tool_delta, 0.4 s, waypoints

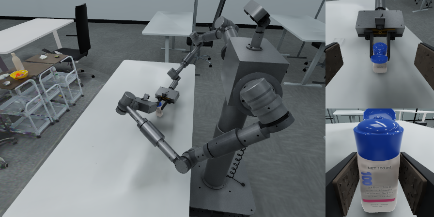R -21 756 982, -45 21 -87, -89 0 46, 37. L -65 653 898, 41 42 81, 89 1 -46, 78. Camera 833, 0 62 79, 100 0 0

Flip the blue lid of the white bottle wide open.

R492500502500500501463 L500502503499501501501
